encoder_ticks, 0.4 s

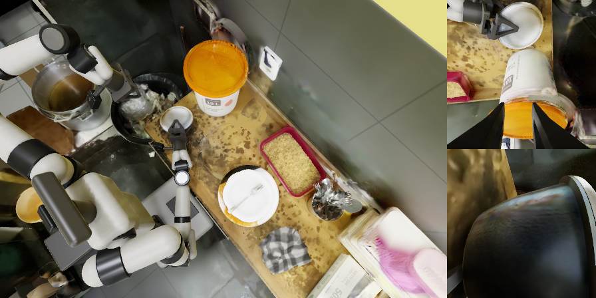R joints 8 21 -51 -116 -89 -8 -22, 349 199 54, 47 83 -32, 16 27 95, 89. L joints -85 99 -47 -126 -20 -76 -53, 286 241 397, 33 -6 -94, 17 99 -1, 25. Camera 253 -237 1101, 18 21 -96, 77 -63 1
2139,2288,1464,728,1035,1951,1799,89,1084,3177,1510,616,1815,1178,1445,25

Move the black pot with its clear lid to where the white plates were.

2145,2313,1467,704,1037,1951,1806,90,1084,3177,1510,616,1815,1178,1445,26
